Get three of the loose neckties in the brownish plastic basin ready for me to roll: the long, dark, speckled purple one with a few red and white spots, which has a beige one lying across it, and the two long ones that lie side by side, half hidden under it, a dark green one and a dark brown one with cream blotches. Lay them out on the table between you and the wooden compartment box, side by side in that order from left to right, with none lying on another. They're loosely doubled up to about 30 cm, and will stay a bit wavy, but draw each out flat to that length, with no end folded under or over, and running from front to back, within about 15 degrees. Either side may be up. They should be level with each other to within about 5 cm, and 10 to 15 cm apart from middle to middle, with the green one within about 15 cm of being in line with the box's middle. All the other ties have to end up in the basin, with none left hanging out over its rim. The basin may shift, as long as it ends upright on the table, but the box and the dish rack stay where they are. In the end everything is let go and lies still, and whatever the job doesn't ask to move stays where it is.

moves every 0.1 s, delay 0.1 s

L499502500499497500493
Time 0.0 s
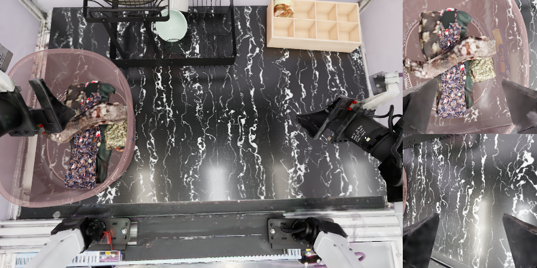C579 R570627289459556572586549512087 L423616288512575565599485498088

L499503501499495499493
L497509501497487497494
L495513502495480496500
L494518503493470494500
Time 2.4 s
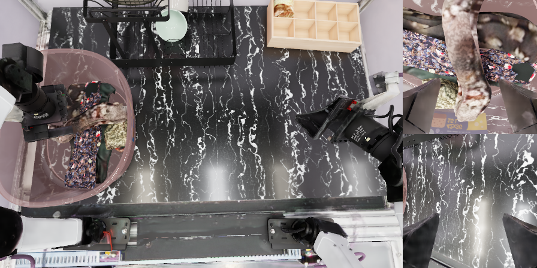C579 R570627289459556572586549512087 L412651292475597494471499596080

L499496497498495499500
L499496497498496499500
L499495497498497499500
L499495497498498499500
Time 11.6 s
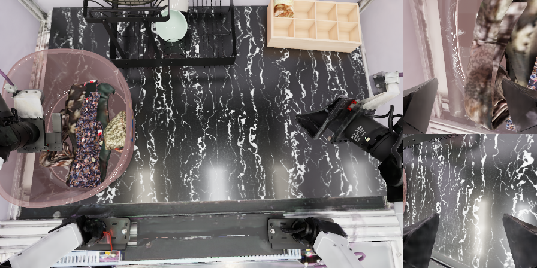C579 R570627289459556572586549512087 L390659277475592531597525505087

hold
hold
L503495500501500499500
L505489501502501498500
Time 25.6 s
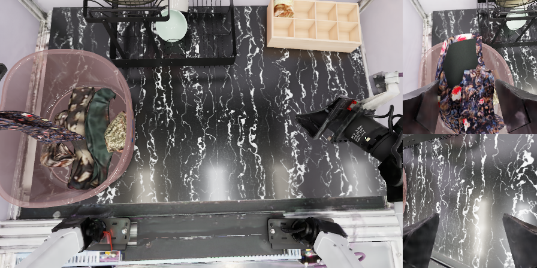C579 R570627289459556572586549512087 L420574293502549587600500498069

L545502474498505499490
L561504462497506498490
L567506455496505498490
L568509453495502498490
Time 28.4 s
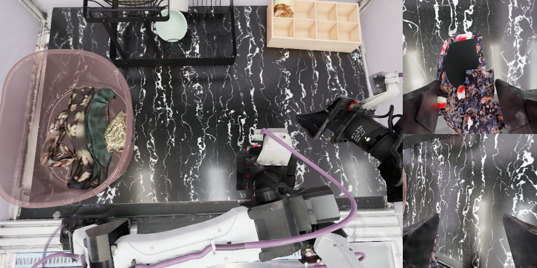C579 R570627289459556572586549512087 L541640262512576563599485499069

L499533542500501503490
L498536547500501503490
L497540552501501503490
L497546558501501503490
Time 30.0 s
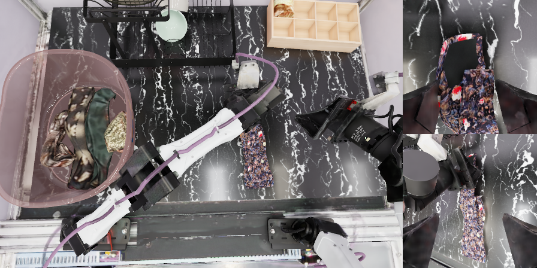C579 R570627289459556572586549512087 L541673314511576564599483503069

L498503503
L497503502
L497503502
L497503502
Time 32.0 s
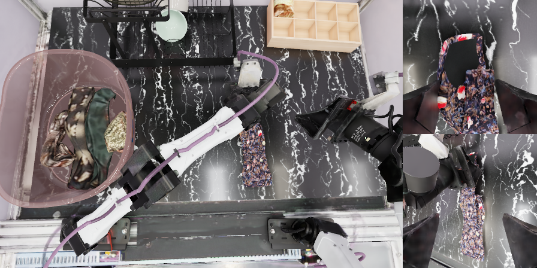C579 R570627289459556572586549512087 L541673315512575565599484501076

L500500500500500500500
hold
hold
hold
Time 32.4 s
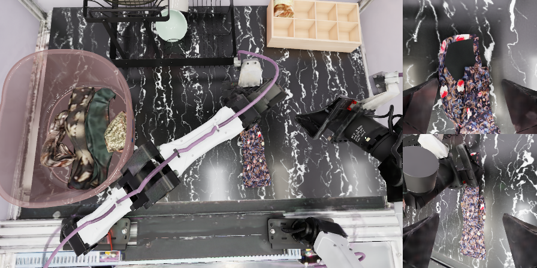C579 R570627289459556572586549512087 L541673315512575565599483501086

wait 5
L499494498
L497488497501501500500
L493471493502502501500
L489454489503503502500
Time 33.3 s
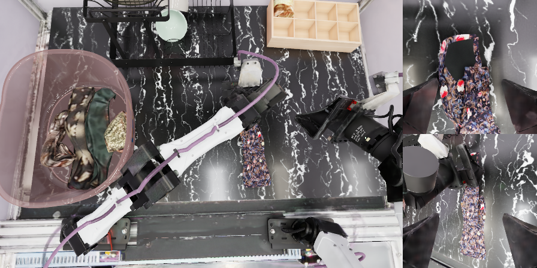C579 R570627289459556572586549512087 L541673315512575565599484501087

L476432485504504502500
L468410485507505501500
L451403490509506499500
L441405496511506498500
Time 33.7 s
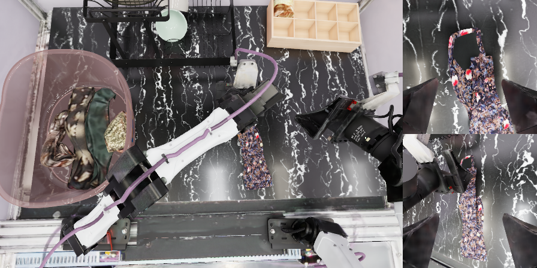C579 R570627289459556572586549512087 L533664310509577563600491497087

L429420500511506498500
L429433504511506498500
L433440502510508498500
L437440501510509498500
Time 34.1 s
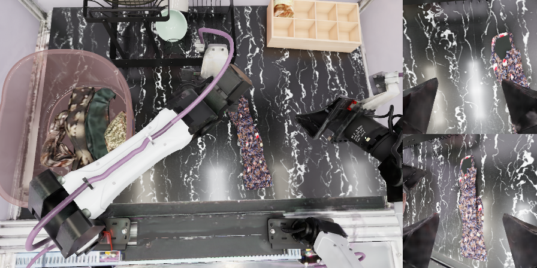C579 R570627289459556572586549512087 L505642308508574567600495494087

L437440499511510497500
L435441499511511497500
L431449497511511498500
L430456497511512499500
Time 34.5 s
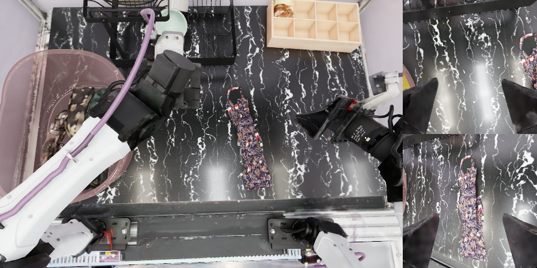C579 R570627289459556572586549512087 L481629308510571570599496489087

L429469496510512500500
L429477495510513500500
L430484496511514500500
L431487496512515500500
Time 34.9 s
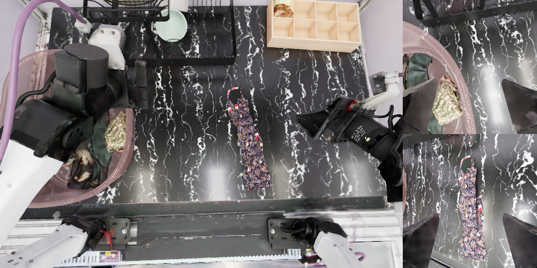C579 R570627289459556572586549512087 L456624306510569571599498487087

L435495500513516501500
L438501503514517501500
L455522511512517501500
L470539517509516500500
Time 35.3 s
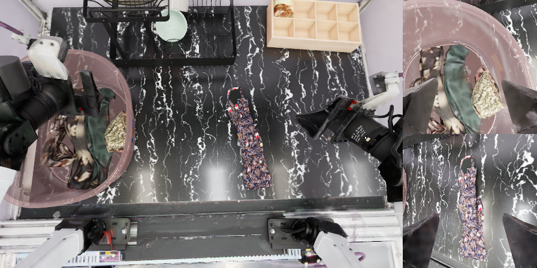C579 R570627289459556572586549512087 L426630303512568572599500484087

L492548524508515500500
L505552529507513499500
L509544530508510499500
L508534531510507499500
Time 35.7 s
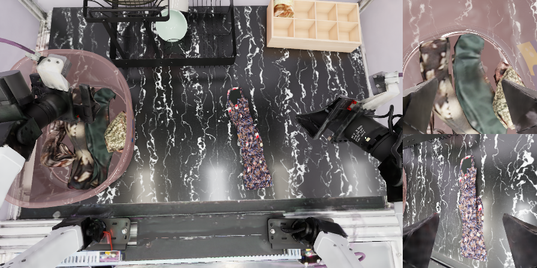C579 R570627289459556572586549512087 L422649304517572567597498477087

L507521530512505499500
L506514527512504499500
L507505523511504499500
L508499520510504499500
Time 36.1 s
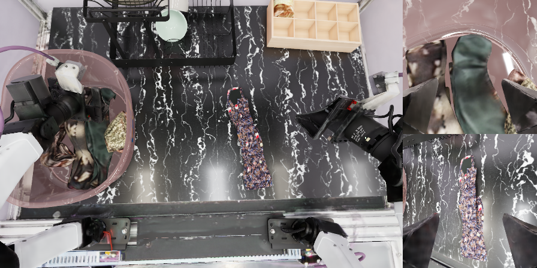C579 R570627289459556572586549512087 L422662309518572567597498476087

L508494516509504499500
L509491512509504499500
L509491510508504499500
L509491509507504499500
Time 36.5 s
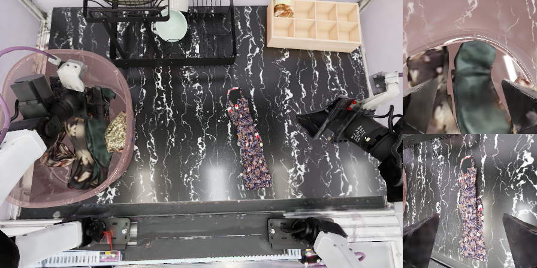C579 R570627289459556572586549512087 L421664311518570569597499476087

L509491508507504499500
L509491508506504499500
L509492507506504499500
L507493505504503499500
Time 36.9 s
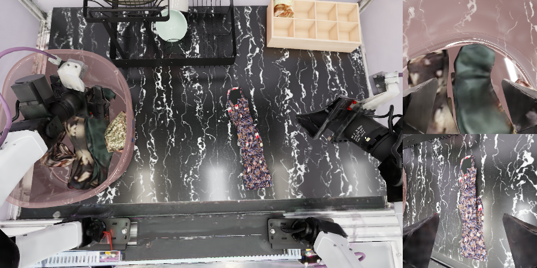C579 R570627289459556572586549512087 L423663312519568571597499474087

L504494503503502499500
L501496501
L500497500
L499498500
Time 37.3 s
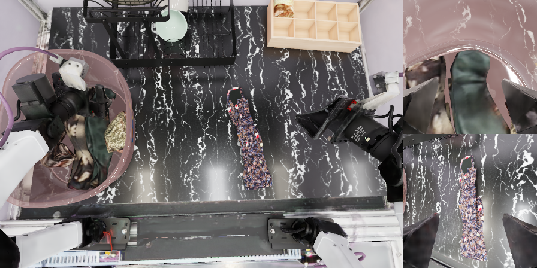C579 R570627289459556572586549512087 L424662313522566572596499472087

L499498499
L499498499
L499498499
L499498499
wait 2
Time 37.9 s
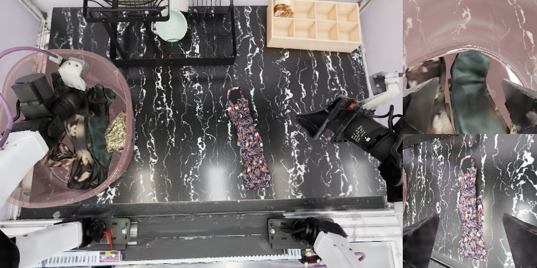C579 R570627289459556572586549512087 L424661313522566572596499472087

hold
L499502499
L499502499
L500505500499500500493
L501509501499500500493
L503514502499500500495
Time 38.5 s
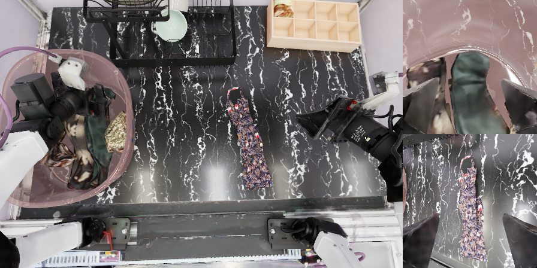C579 R570627289459556572586549512087 L424661313522566572596499472083

L504519503
L504519505
L504517505
L502512505
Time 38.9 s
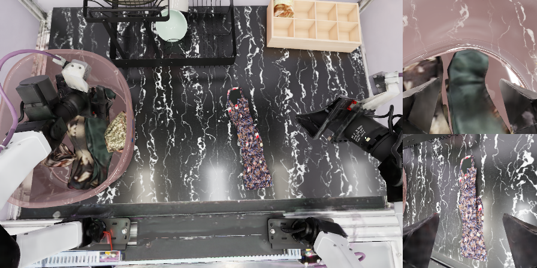C579 R570627289459556572586549512087 L425664313522566572596499471080

L501508505
L501507505
L501508504
L501509503
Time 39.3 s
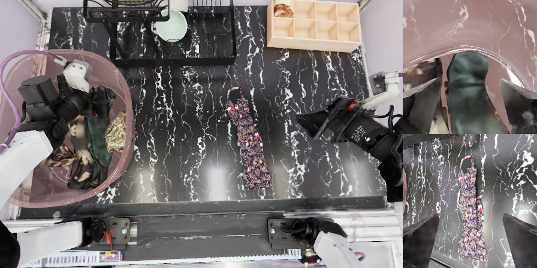C579 R570627289459556572586549512087 L425664314522565572596500471080

L501509503
L500508502
L500504501
hold
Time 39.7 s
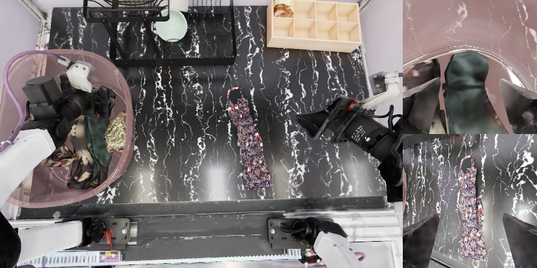C579 R570627289459556572586549512087 L425667314522566572596499471080

hold
hold
hold
L501504500
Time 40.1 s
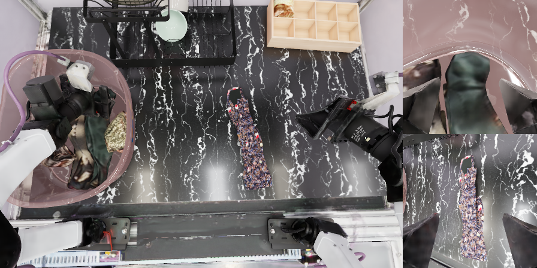C579 R570627289459556572586549512087 L425667314521566572596500472080

L502508501
L501513501
L501516501
L500516501
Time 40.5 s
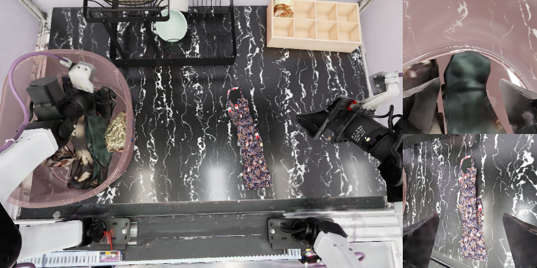C579 R570627289459556572586549512087 L426669314522567571596499472080

L499515502
L499511503
L499509502
L500509499
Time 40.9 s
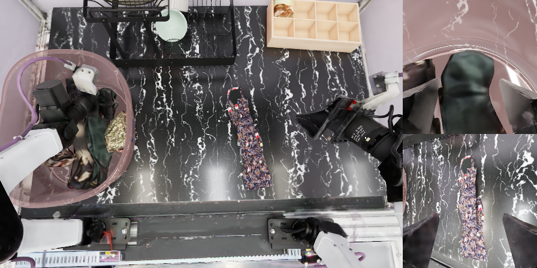C579 R570627289459556572586549512087 L425673316521565573596500472080

L500508496
L500509495
L500509494497500500500
L500509494497500500500
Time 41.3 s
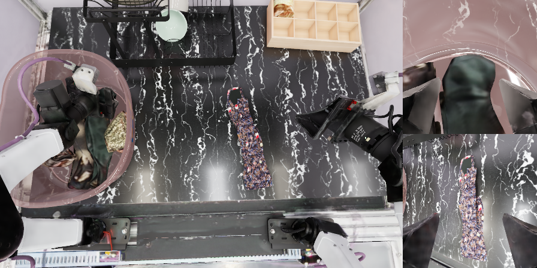C579 R570627289459556572586549512087 L425673316521564574596500472080

L500509493497500500500
L500509493496500500500
L500509493496500500500
L500508493496500500500
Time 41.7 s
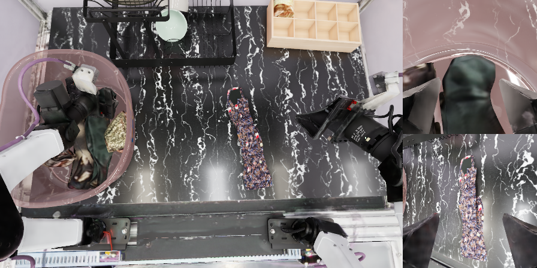C579 R570627289459556572586549512087 L425673316521563575596500472080

L500508493496500500500
L500508493496500500500
L500508494496500500500
L500508494496500500500
L500508494496501500460
L500508494496500500460
L499508493496500500460
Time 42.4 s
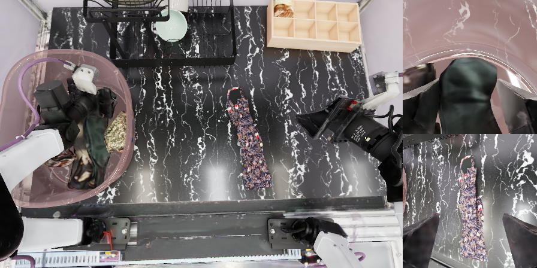C579 R570627289459556572586549512087 L426673317521563575596500472071

L499508493496500500460
L499508493496500500460
L500508493496500500460
L500508493496500500490
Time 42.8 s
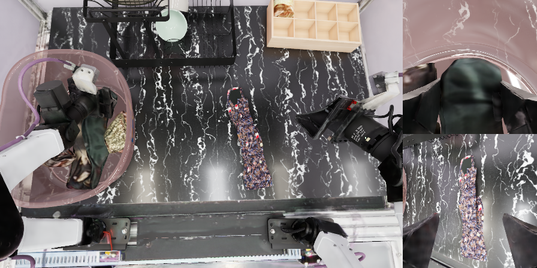C579 R570627289459556572586549512087 L426673317521563575596500472069

L499508493496500500490
L499508493496500500490
L499508493496500500490
L499508493496500500490
L500508493496500500490
L500508493496500500490
L499508493496500500490
L499508493496500500490
L499508493496500500490
L499508493496500500490
L499508493496500500490
L500508493496500500490
L500501493496500500490
L500494492496500500490
L500473491497500500490
L500452490499500500490
L500423490
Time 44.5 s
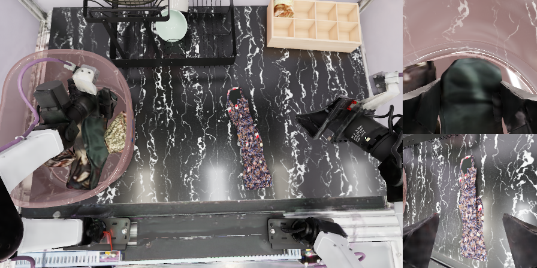C579 R570627289459556572586549512087 L426673314522565572596500472069

L500398497507500500490
L500377505514500501490
L501371503517500501490
L503378493517500500490
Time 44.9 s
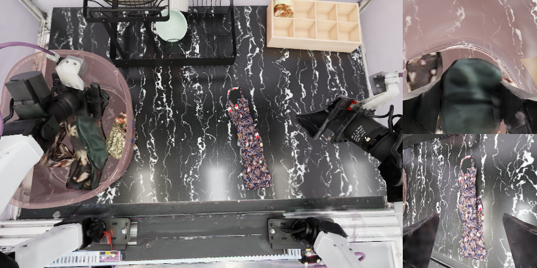C579 R570627289459556572586549512087 L426648310521566572596500472069

L505382487517500500490
L507383483518500500490
L508379481519500499490
L508376480520500499490
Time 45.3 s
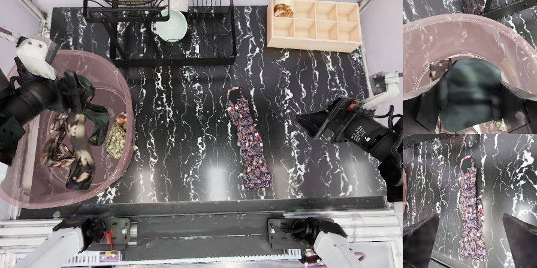C579 R570627289459556572586549512087 L427624307521560577596503472069

L508376478520500499490
L508381477520500499490
L509388475519500499490
L508400475518500499490
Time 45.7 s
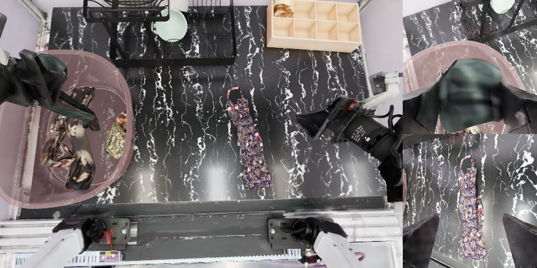C579 R570627289459556572586549512087 L428595303521551584596506472069

L507410477516500499490
L505425481514500499490
L504437484512500498490
L504449486512500498490
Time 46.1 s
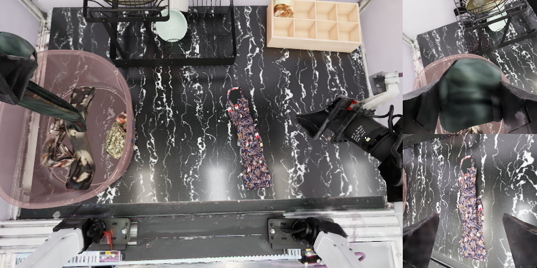C579 R570627289459556572586549512087 L430575298521544587596509472069

L504454487512500499490
L503460489512500499490
L503462492512500499490
L503464493513500499490
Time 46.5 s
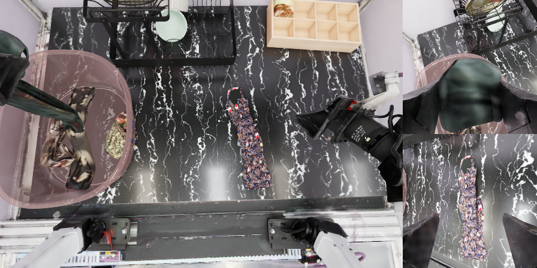C579 R570627289459556572586549512087 L430571297521545587596508472069

L502464494513500499490
L502462494514500499490
L503462494514500499490
L502465495514500499490
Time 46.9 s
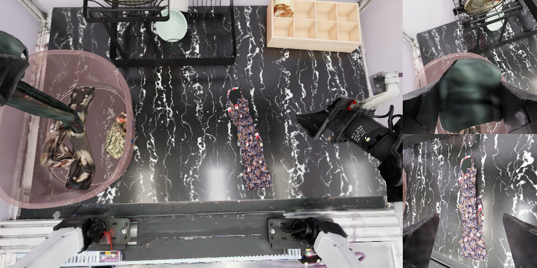C579 R570627289459556572586549512087 L430570296521544587596508473069

L502472496511500500490
L502480497509500500490
L501488499505500500490
L500496502
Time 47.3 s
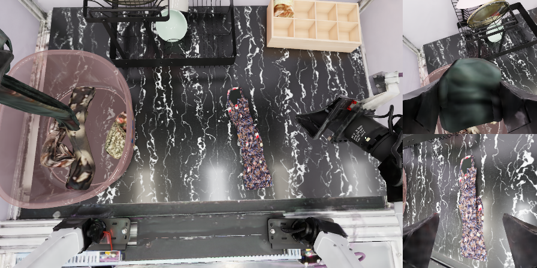C579 R570627289459556572586549512087 L431562295521534592596511474069

L499502503
L500503502
L500504502
L499504502
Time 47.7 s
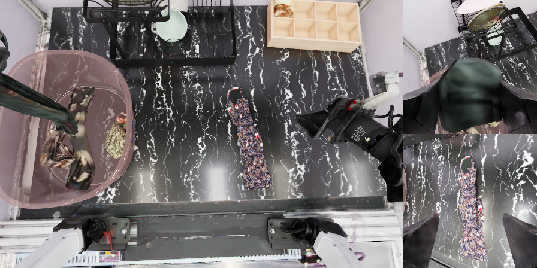C579 R570627289459556572586549512087 L431561295521533592596511474069

L499504502
L499503502
L499503501
hold
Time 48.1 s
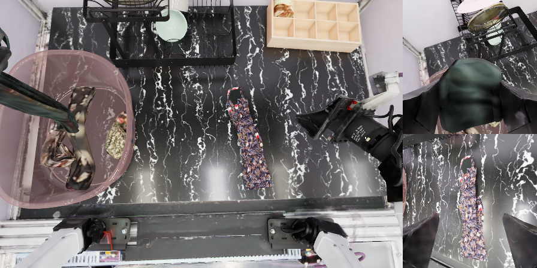C579 R570627289459556572586549512087 L431562295521534592596510474069

hold
hold
hold
hold
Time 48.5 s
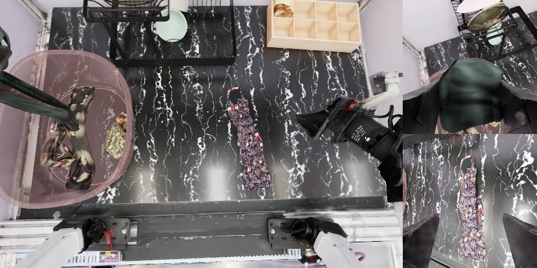C579 R570627289459556572586549512087 L431562296521534592596510474069

hold
L504501493500501500490
L507501487499502500490
L518502469498505500490
L528504453497508501490
L538506434496511501490
L542510423494512501490
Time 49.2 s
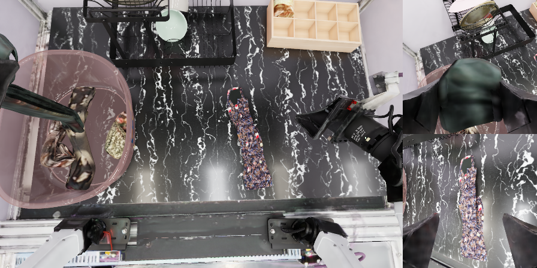C579 R570627289459556572586549512087 L437561288527533590594512468069

L544518421491512501490
L543526425488511501490
L542538435486507503490
L538546444487501504490
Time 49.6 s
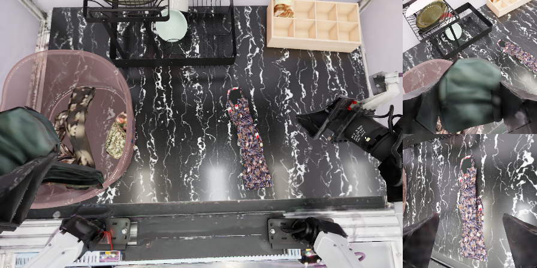C579 R570627289459556572586549512087 L456560259550533580582510444069

L536560464487488507490
L534567478488476508490
L535572495490470507490
L540576501492471505490
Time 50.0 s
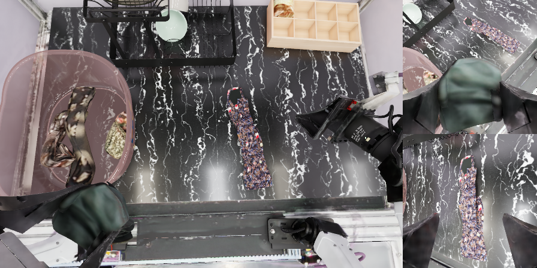C579 R570627289459556572586549512087 L475578241553550569578505437069

L542578503493475503490
L546574500493480499490
L549567498493484496490
L551567497493486496490
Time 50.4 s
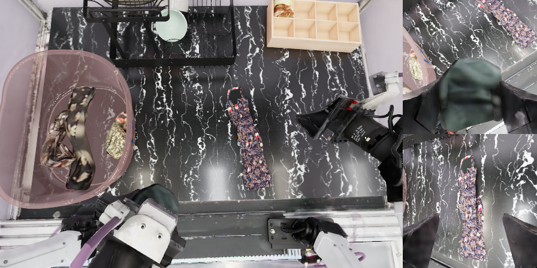C579 R570627289459556572586549512087 L488603241534560572588507453069

L547563501493488497490
L541559503493489498490
L528549516495492498490
L516541529497493498490
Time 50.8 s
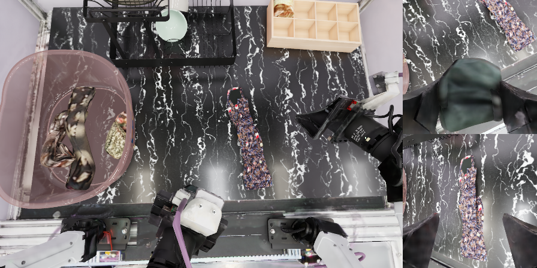C579 R570627289459556572586549512087 L501618240529564571592504460069

L505535541499494500490
L502530545500497501490
L502529545500499502490
L501531545500501503490
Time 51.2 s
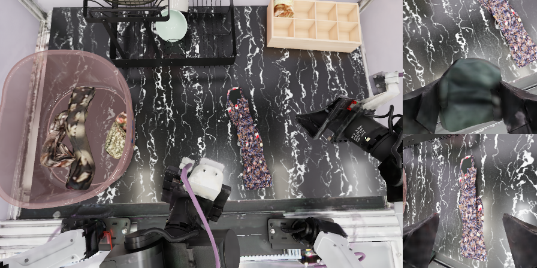C579 R570627289459556572586549512087 L503627252524565572595499469069

L501533545500502504490
L501535545501502504490
L501540549501503504490
L501546554501503503490
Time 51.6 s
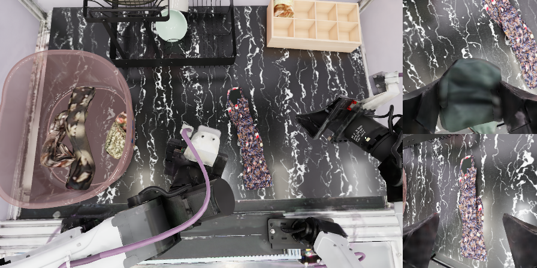C579 R570627289459556572586549512087 L503636268522565573596499472069

L501550559501503503490
L501551561501503502490
L503550560501504502490
L504549560502504501490
